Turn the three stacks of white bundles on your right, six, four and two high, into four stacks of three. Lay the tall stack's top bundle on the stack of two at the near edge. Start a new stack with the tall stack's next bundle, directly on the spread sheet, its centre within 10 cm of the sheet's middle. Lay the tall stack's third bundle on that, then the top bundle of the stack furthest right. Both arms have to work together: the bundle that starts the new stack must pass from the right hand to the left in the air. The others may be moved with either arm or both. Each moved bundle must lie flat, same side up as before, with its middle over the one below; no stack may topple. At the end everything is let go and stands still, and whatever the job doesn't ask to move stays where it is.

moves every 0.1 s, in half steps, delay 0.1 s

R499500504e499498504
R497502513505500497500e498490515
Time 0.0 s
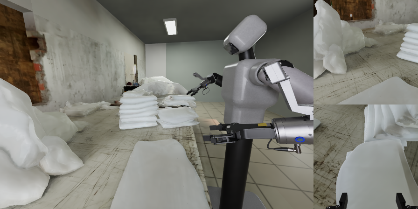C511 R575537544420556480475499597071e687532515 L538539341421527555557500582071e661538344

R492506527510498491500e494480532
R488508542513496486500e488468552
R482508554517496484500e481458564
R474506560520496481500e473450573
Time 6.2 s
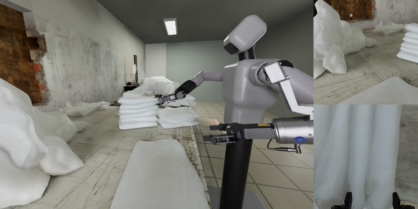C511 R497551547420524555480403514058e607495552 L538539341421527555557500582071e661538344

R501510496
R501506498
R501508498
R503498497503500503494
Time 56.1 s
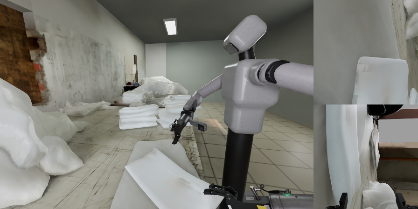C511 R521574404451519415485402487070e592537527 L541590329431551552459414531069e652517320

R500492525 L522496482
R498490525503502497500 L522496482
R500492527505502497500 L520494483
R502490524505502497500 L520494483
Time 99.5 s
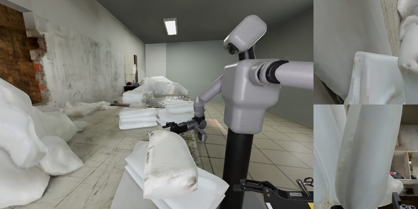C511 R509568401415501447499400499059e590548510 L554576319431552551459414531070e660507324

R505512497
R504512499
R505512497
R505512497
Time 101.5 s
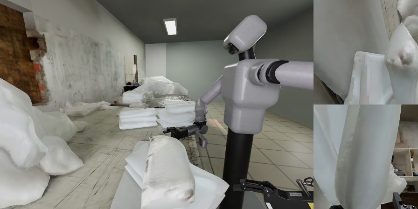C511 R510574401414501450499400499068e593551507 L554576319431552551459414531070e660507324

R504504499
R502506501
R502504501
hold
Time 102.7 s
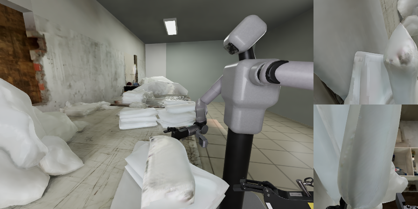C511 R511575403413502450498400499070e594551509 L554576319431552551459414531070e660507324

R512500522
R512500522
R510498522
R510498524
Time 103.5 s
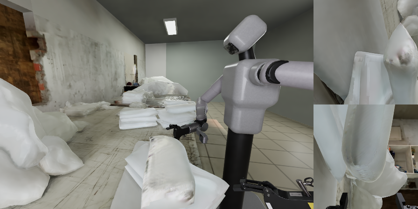C511 R515575413413502450498400499070e597549518 L554576319431552551459414531070e660507324

R505478513
R503474514
R503474514
R503474514
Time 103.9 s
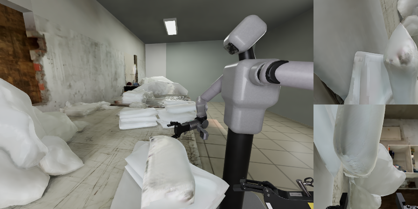C511 R516571415414503450497400499070e598547522 L554576319431552551459414531070e660507324

R503474514
R503474514
R503474514
R500482508
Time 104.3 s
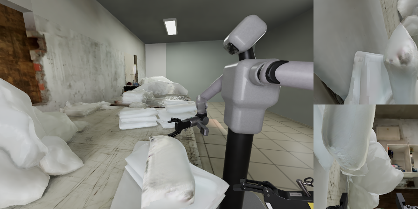C511 R517566418414503450497400499070e599545525 L554576319431552551459414531070e660507324

R497492505
R496496501
R498496500
R498494500
R498494500
R498496500
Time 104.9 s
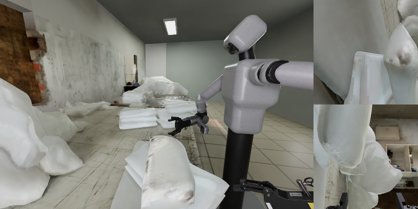C511 R517566418414502450498400499070e599544526 L554576319431552551459414531070e660507324

hold
hold
hold
hold
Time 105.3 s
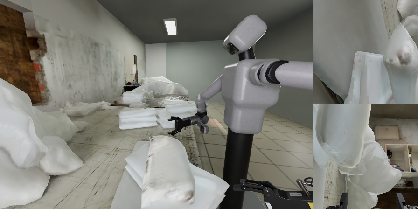C511 R517565418414502450498400499070e599544526 L554576319431552551459414531070e660507324

hold
hold
hold
hold
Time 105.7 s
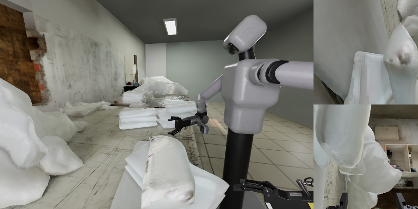C511 R517565418414502450498400499070e599544526 L554576319431552551459414531070e660507324

hold
hold
hold
hold
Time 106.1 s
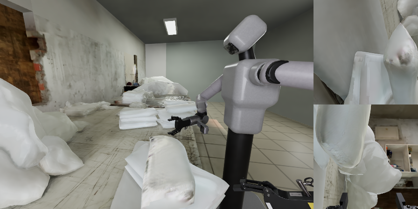C511 R517565418414502450498400499070e599544526 L554576319431552551459414531070e660507324

done
